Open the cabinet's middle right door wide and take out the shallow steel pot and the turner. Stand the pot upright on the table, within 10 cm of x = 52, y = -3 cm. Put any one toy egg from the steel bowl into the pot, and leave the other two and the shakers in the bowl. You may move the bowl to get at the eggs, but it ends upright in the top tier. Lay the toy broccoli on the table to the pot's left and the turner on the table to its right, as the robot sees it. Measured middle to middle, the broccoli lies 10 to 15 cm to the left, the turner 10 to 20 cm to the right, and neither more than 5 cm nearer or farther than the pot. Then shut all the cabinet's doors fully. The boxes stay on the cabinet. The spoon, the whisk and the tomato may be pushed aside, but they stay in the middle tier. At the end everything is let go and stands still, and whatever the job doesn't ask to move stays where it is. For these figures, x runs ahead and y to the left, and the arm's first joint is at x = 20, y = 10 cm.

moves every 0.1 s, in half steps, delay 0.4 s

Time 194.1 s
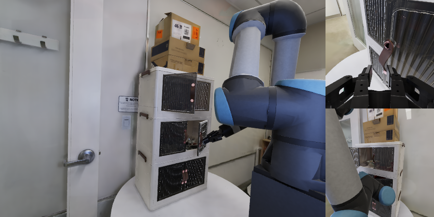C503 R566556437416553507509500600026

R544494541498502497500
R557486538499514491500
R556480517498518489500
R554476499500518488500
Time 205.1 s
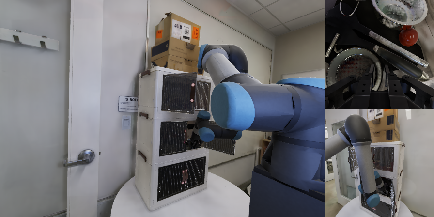C503 R559582483493587548596493527016

R500502500498500501492
R500502500498500501492
hold
hold
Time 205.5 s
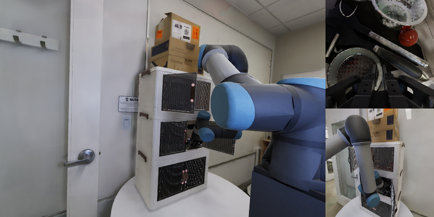C503 R559582483493587548596493527008

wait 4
R499494503503500505492
R494484506509500511492
R492476505513498518492
R488470503517498520492
R488472500521498522493
R488474496522498524493
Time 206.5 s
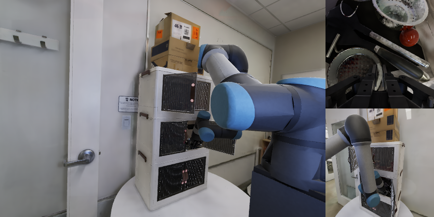C503 R558582483492587548596494527008

R491480496525500525493
R493484497526500526493
R500486500528502525493
R504488502528502525493
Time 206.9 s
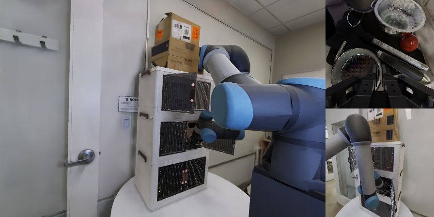C503 R557578484484582555596500528007

R510486501527502523493
R516482499526502522493
R524474492522502519493
R529468486519500519493
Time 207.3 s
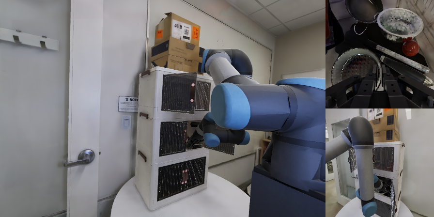C503 R556575484476573564596507528006

R534464476516498514493
R536464468512498511493
R538468455509494506493
R539472445507494503493
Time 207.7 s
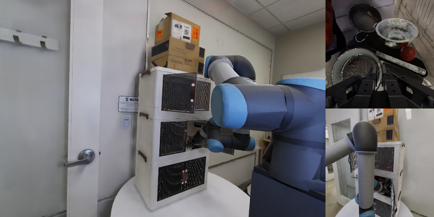C503 R558572484470563571595513528006

R548474422504490500493
R555474404502488496493
R556494375499478491493
R556510352494470487493
